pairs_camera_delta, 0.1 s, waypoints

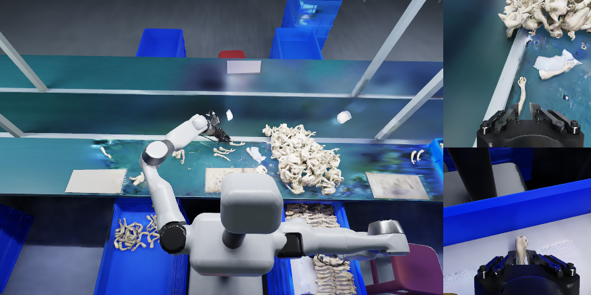R 432 584 1371, -54 32 78, 24 -83 51, 16. L 55 -46 1498, 62 28 74, 23 83 -51, 18. Camera 1332, 1 -52 -85

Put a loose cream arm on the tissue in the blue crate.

R: position x=+3 y=+1 z=+2 rotation rx=+0.2 ry=+0.2 rz=-0.2 grip=-16 | L: position x=+1 y=+0 z=-1 rotation rx=-0.1 ry=+0.0 rz=+0.1 grip=+1
